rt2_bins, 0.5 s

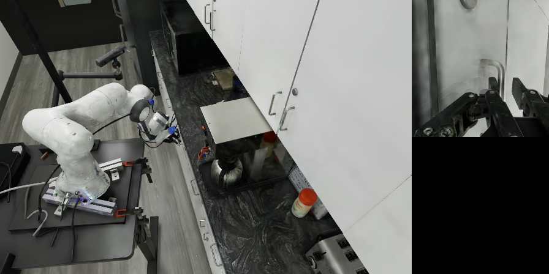R 335 527 -125, 55 -5 -83, -83 -17 -53, 24. Camera 438 -577 1162, 5 66 -75, 100 -8 0

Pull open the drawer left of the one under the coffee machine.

0 128 128 129 128 128 127 255
